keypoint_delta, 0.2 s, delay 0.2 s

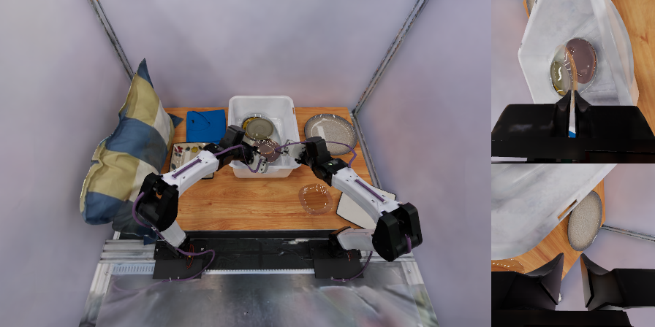R 293 794 524, 3 64 77, 31 -74 60, 32. L 35 789 532, 68 64 37, -31 70 -64, 3. Camera 963, 0 86 51, 100 -1 0

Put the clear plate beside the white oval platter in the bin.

R490531428515482522529469510 L499542564509504457512512450
